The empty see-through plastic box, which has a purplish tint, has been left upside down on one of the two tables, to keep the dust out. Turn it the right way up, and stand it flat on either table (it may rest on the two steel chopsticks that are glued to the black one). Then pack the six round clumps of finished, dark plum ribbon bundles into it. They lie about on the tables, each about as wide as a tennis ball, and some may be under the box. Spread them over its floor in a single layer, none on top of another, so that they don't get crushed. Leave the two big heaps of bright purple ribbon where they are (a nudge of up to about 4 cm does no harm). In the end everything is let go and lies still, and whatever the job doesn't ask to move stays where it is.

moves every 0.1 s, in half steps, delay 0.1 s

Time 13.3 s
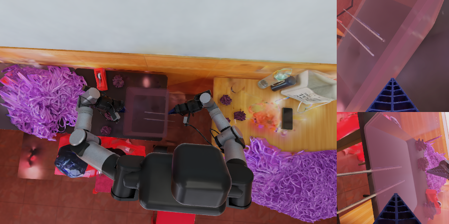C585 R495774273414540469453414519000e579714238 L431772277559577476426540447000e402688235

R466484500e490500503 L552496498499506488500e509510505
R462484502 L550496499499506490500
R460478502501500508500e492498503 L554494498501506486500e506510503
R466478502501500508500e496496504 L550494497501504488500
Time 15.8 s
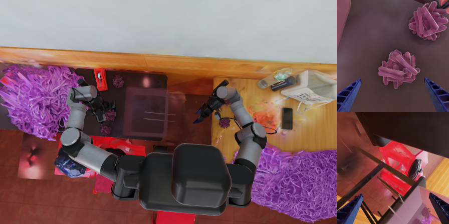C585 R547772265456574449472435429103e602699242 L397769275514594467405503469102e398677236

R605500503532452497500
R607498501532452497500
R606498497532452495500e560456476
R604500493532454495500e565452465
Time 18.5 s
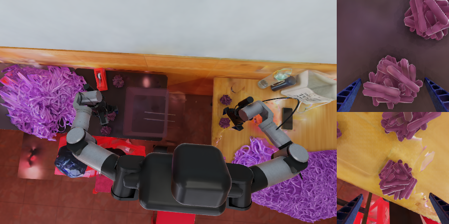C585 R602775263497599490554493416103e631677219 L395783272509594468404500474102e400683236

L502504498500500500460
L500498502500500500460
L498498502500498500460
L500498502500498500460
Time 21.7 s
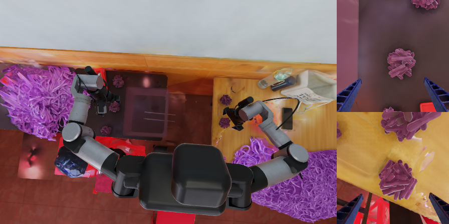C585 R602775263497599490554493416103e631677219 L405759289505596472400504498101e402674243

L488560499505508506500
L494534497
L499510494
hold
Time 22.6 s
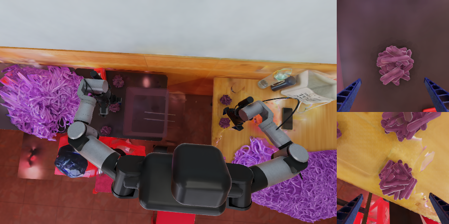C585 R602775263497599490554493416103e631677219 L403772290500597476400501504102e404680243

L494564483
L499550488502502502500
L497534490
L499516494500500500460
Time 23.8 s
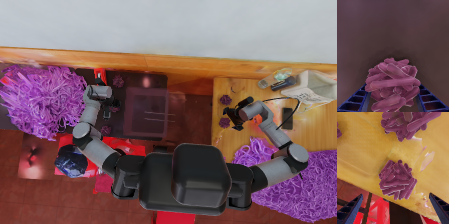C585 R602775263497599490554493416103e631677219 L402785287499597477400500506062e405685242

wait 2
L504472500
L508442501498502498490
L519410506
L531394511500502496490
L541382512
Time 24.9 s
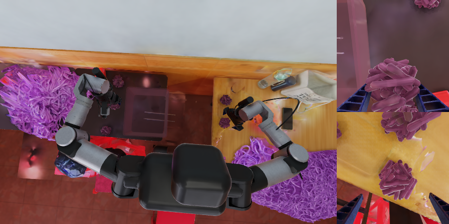C585 R602775263497599490554493416103e631677219 L417745287502597475400504507062e399668240

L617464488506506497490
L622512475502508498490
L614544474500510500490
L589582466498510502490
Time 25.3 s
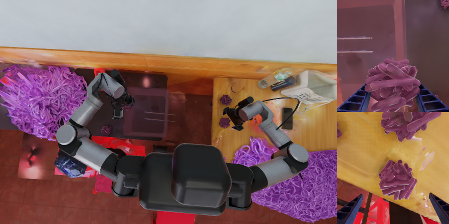C585 R602775263497599490554493416103e631677219 L438744284501597478401504510062e401669243

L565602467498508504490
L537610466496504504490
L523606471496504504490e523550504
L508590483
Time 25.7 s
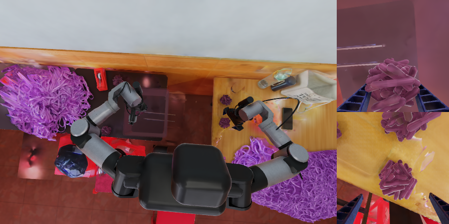C585 R602775263497599490554493416103e631677219 L450764278497597477401501515062e407681246

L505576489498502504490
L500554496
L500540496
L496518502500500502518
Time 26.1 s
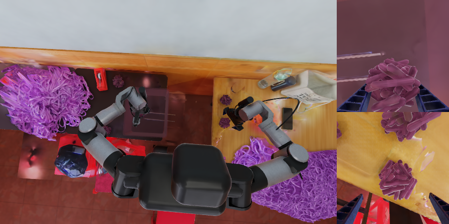C585 R602775263497599490554493416103e631677219 L451778276495597476401499517062e410688247

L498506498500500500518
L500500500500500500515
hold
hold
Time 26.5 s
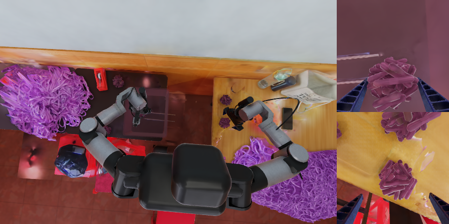C585 R602775263497599490554493416103e631677219 L451780276494597476401498517078e410689247

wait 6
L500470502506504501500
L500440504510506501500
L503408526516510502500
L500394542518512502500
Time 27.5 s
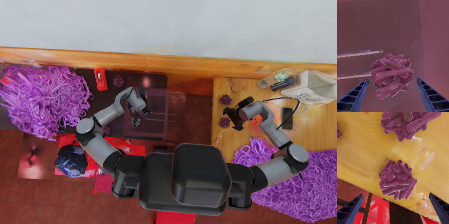C585 R602775263497599490554493416103e631677219 L450769278492598483402495520079e408683246

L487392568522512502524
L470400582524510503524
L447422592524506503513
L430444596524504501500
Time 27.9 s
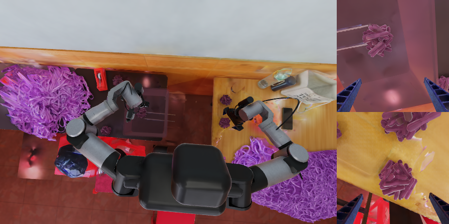C585 R602775263497599490554493416103e631677219 L446751292490599498404491526101e405674247

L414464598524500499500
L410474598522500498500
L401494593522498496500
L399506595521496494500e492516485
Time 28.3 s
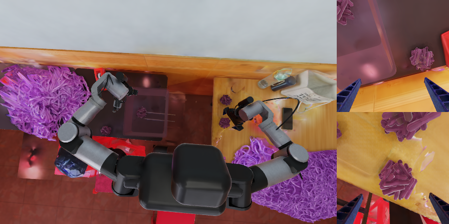C585 R602775263497599490554493416103e631677219 L430744313491598515405487527102e401668244

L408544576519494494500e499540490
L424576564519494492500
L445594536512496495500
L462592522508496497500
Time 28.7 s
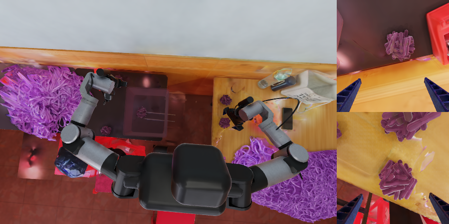C585 R602775263497599490554493416103e631677219 L413753329495595530404488524102e401675242

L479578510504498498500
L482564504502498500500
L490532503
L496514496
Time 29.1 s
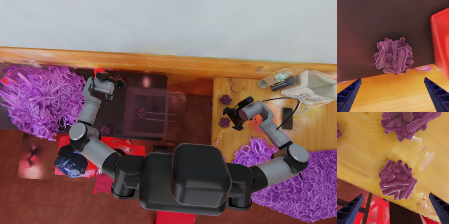C585 R602775263497599490554493416103e631677219 L409768331496594533403488522102e404683243

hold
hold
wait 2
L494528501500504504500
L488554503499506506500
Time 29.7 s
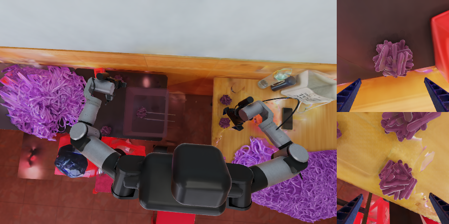C585 R602775263497599490554493416103e631677219 L408770332495594534404487523102e406685243

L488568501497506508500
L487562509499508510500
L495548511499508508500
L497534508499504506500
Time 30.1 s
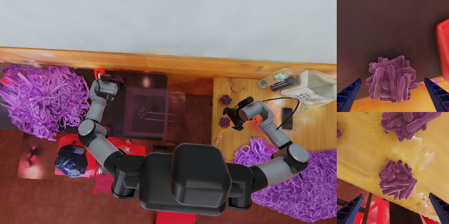C585 R602775263497599490554493416103e631677219 L407782333492594533406482529102e411690246

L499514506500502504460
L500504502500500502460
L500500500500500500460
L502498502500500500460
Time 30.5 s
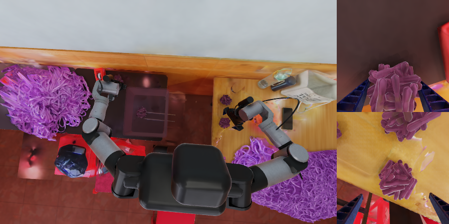C585 R602775263497599490554493416103e631677219 L406785334490594533407480530073e414692248

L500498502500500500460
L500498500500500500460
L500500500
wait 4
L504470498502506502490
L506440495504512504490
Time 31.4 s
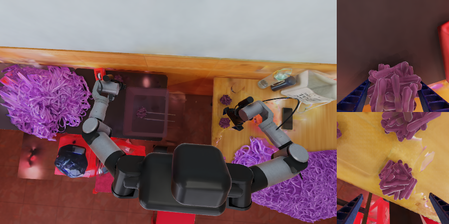C585 R602775263497599490554493416103e631677219 L407783334490594533407479531072e412691247

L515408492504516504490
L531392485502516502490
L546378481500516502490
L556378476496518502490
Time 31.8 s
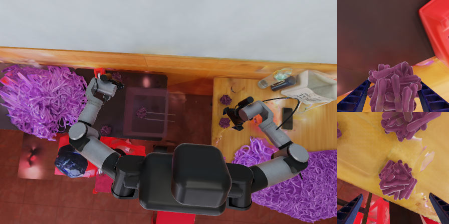C585 R602775263497599490554493416103e631677219 L410764331491593535411477539072e403681242

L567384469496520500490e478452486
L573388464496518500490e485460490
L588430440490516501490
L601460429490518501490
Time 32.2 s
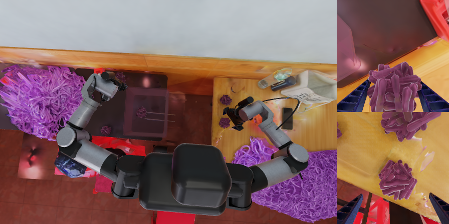C585 R602775263497599490554493416103e631677219 L423742323494595531417478551072e399671239

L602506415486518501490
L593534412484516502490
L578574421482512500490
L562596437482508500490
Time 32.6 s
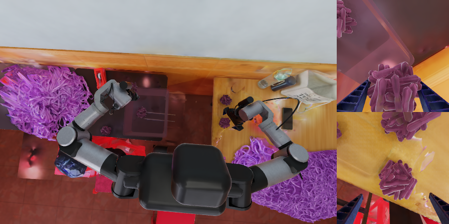C585 R602775263497599490554493416103e631677219 L443745306496598522423484561072e400672241

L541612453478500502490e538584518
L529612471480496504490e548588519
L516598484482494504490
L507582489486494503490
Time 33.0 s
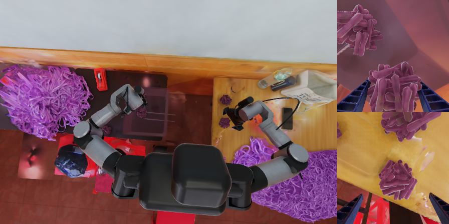C585 R602775263497599490554493416103e631677219 L452769297495600506423492563072e408688244

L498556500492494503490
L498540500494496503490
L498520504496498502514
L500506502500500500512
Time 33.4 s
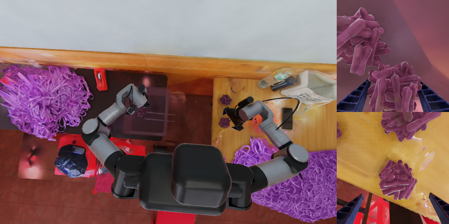C585 R602775263497599490554493416103e631677219 L452778297493600501421493562072e413693246

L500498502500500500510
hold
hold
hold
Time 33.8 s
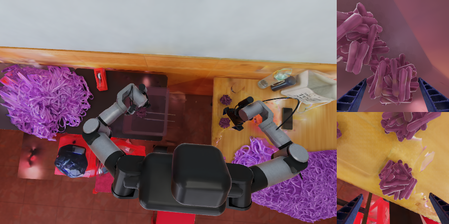C585 R602775263497599490554493416103e631677219 L452778297492600501421494562083e412692246

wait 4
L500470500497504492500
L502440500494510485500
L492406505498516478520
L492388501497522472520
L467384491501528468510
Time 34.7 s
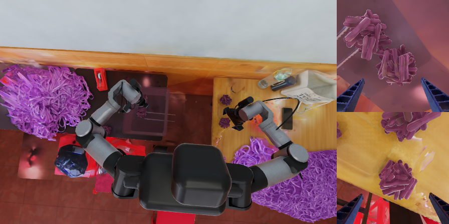C585 R602775263497599490554493416103e631677219 L452764296506600497428507569096e407686244

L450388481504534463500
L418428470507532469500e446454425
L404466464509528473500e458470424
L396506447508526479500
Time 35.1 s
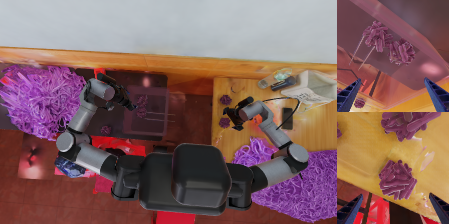C585 R602775263497599490554493416103e631677219 L441745291530595495453519586102e396674233

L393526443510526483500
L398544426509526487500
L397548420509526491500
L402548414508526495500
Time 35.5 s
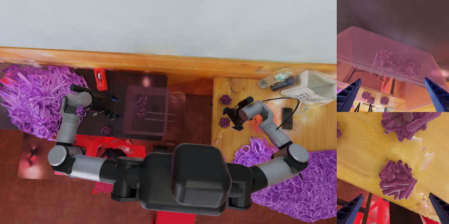C585 R602775263497599490554493416103e631677219 L421750279541591495476516596102e391672219

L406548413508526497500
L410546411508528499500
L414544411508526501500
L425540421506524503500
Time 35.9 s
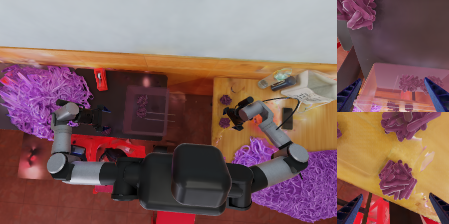C585 R602775263497599490554493416103e631677219 L402760261541591493499509600102e390673210

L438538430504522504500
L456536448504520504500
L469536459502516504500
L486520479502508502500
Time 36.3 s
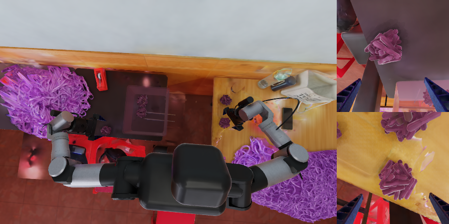C585 R602775263497599490554493416103e631677219 L390768248537592490516504599102e390675206

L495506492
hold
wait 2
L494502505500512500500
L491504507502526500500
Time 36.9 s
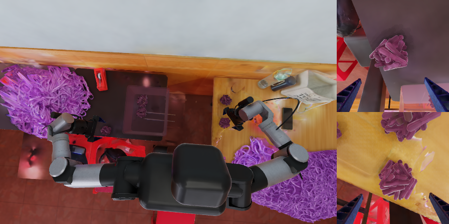C585 R602775263497599490554493416103e631677219 L388770246536592488521504598102e391676207

L485492510504538500500
L477480507504544502500
L482514502505538508500
L495554494505530510500
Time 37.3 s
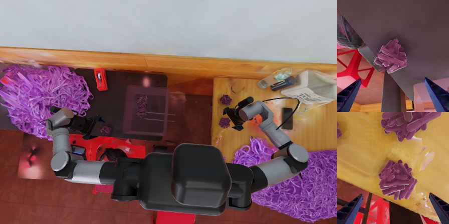C585 R602775263497599490554493416103e631677219 L385769248531593483545502589102e391678212

L511570489503522506500
L513564495502514504500
L513550495500508502500
L509534493500506502500
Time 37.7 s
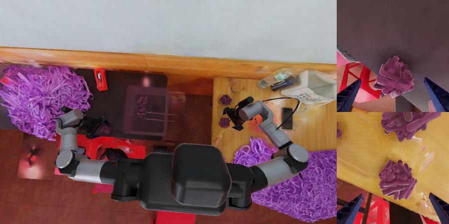C585 R602775263497599490554493416103e631677219 L386782246524595480558502582102e393683212

L504516498500504502460
L502506498500502500460
L500502500500500500460
L500500502500500500461
